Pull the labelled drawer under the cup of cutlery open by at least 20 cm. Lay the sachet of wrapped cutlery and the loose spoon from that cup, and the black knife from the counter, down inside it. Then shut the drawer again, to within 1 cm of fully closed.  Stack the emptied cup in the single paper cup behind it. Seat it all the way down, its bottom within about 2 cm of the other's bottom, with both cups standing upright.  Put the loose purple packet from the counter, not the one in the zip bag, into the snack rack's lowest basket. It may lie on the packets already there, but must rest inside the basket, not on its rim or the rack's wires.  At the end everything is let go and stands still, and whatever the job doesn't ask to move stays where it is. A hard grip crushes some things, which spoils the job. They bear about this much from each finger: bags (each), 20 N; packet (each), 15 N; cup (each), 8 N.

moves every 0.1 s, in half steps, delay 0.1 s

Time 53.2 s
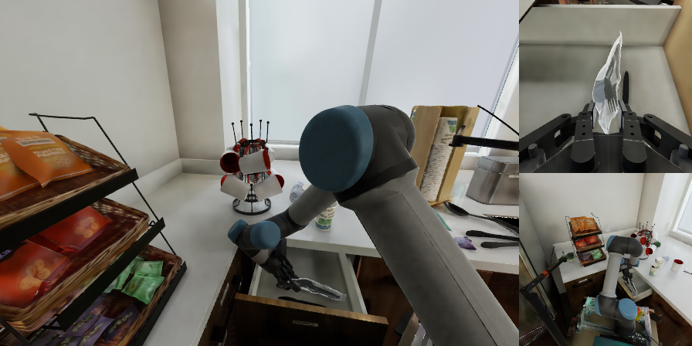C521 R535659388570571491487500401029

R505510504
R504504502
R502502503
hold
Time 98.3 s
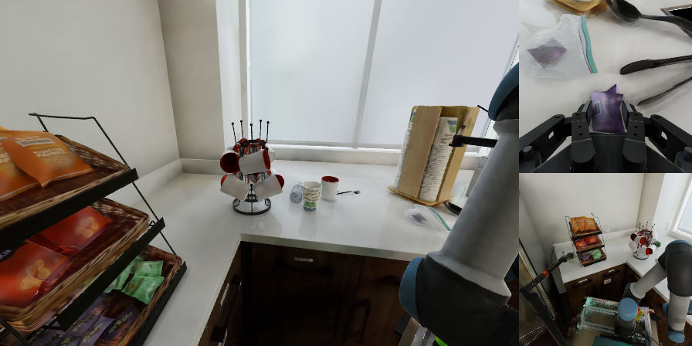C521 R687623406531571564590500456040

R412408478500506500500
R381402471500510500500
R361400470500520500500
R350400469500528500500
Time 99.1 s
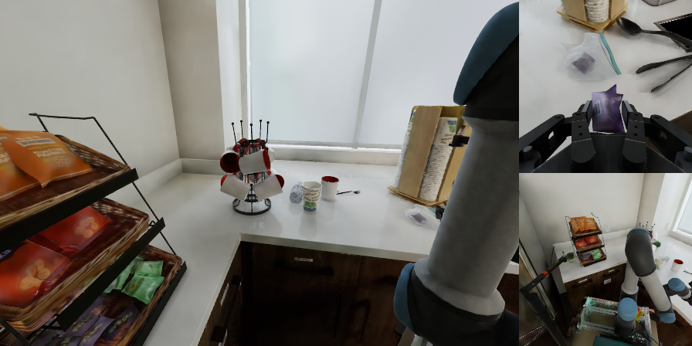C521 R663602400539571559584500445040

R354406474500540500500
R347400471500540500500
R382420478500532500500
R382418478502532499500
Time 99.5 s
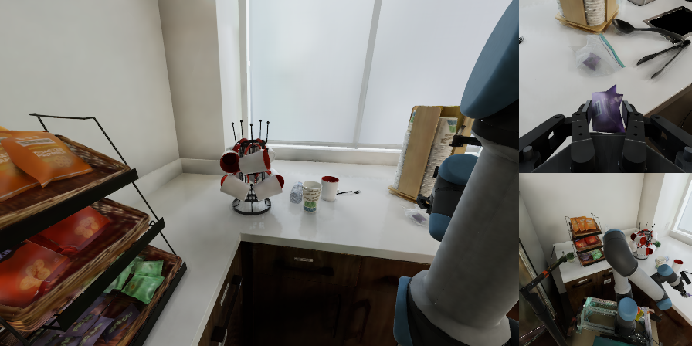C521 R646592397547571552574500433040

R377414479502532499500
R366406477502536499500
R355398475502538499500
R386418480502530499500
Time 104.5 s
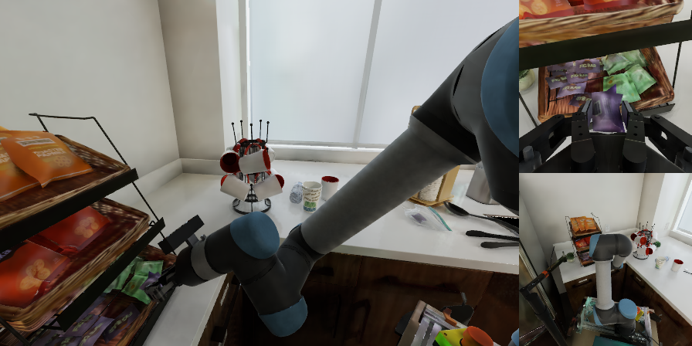C521 R444600334422559520528505596040

R465510402512466509500
R481506440506480505500
R489504468502490503500
R495502484
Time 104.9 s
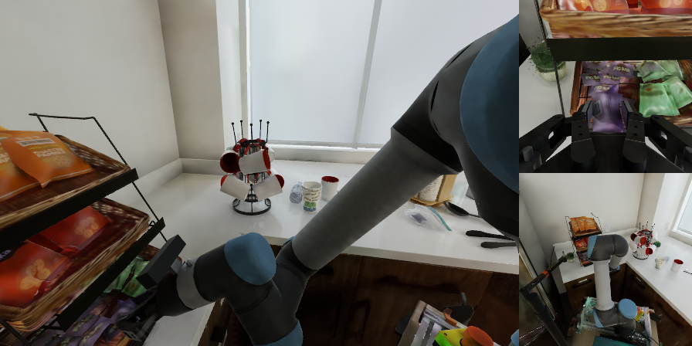C521 R439601320417555510512500599040

R496502491
R498502494
R499502496
hold
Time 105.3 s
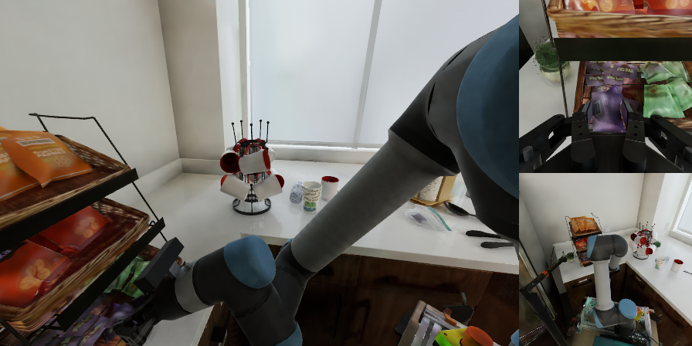C521 R439601319417554509510500599040

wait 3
R472514509
R410548519
R352588525
R339600524
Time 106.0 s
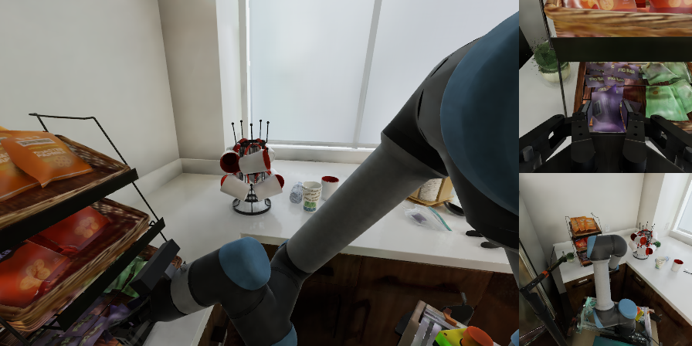C521 R435603319416554508510500599040

R371584518
R416560510
R455534506
R478518504
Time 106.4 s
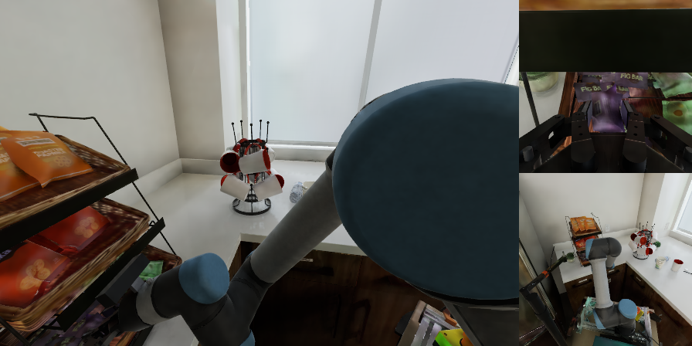C521 R419613322416554508510500599040

R490510503
R497506502
hold
hold
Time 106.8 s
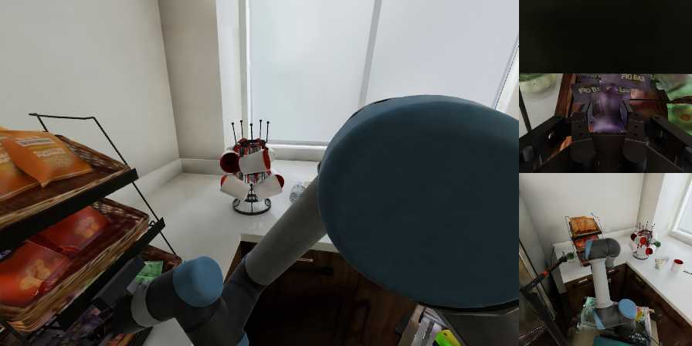C521 R416615322416554508510500599040

hold
hold
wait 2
R504496499500500500515
R507494500500500500515
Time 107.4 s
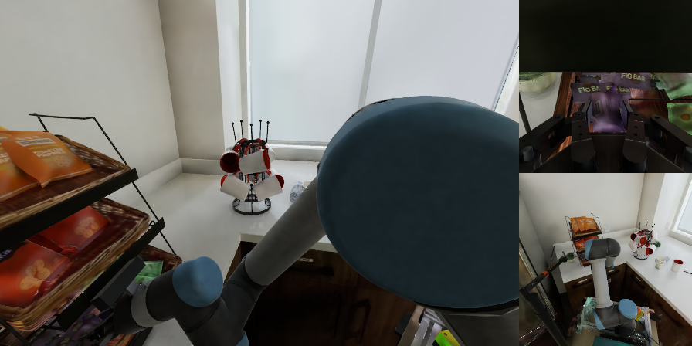C521 R416615322417554508510500599040

R516484498500500500515
R526476498500500500515
R552456496500500500505
R574440495
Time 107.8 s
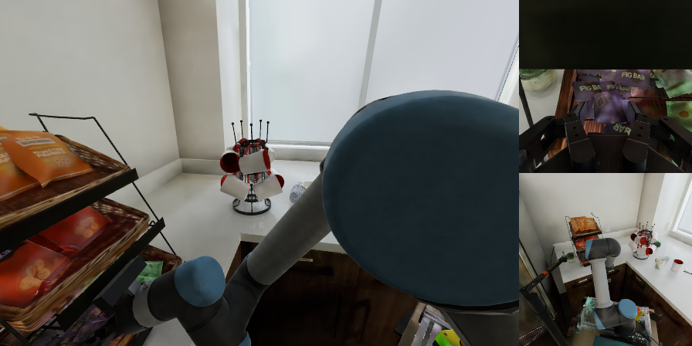C521 R418614322417555508510500599055

R598422492
R614410490
R626404489
R631400488
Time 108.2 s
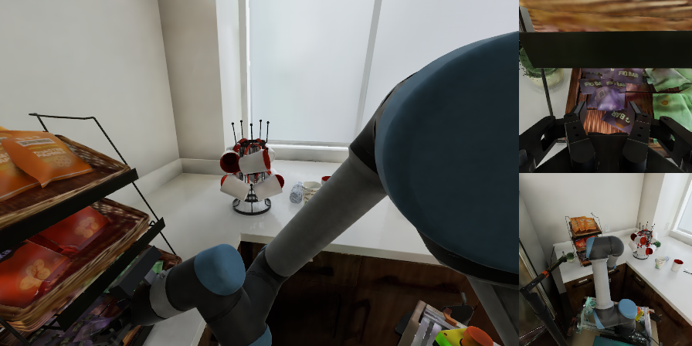C521 R429606321417555508510500599055

R603422491
R571446495
R540468498
R522482499
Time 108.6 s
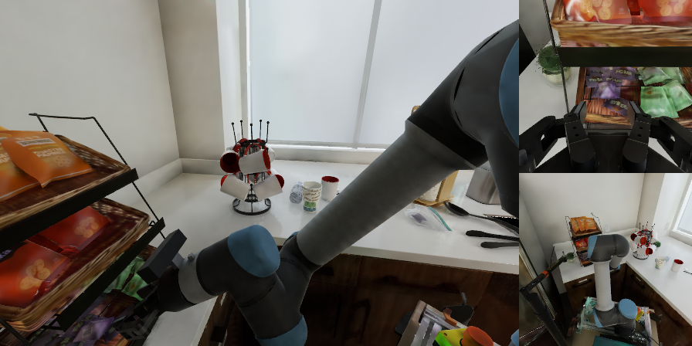C521 R441597319417555508510500599055

R510490500
R506494501
R503496500
hold
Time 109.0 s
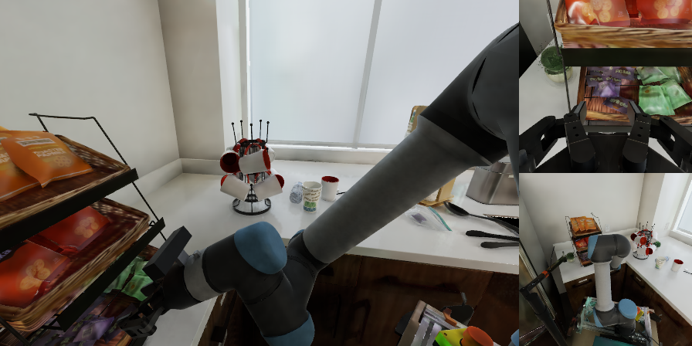C521 R443595319417555508510500599055

hold
hold
hold
hold
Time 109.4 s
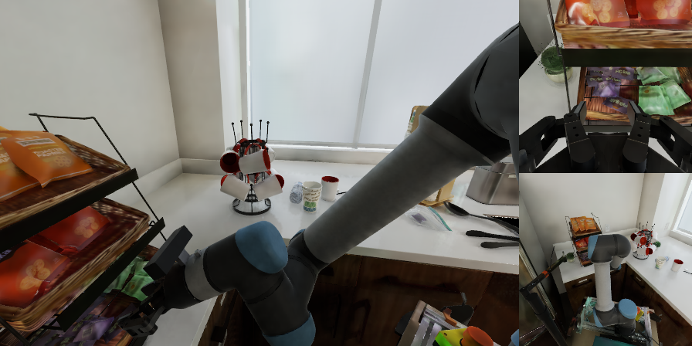C521 R443595319417555508510500599055

hold
hold
hold
hold
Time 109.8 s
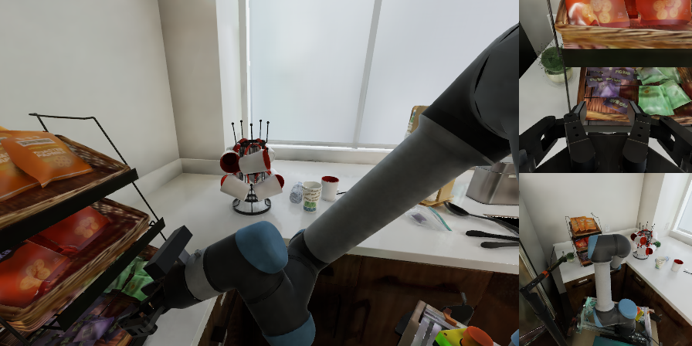C521 R443595319417555508510500599055

hold
hold
hold
hold
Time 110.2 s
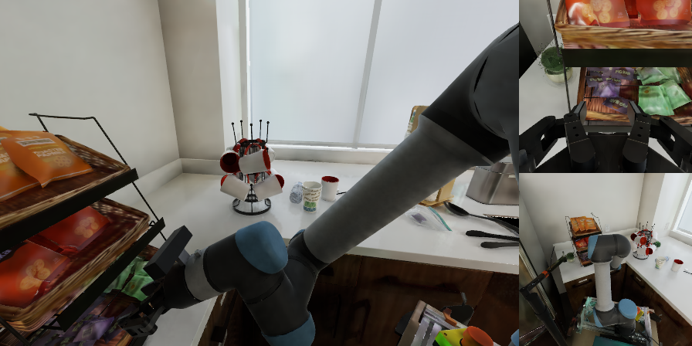C521 R443595319417555508510500599055

done
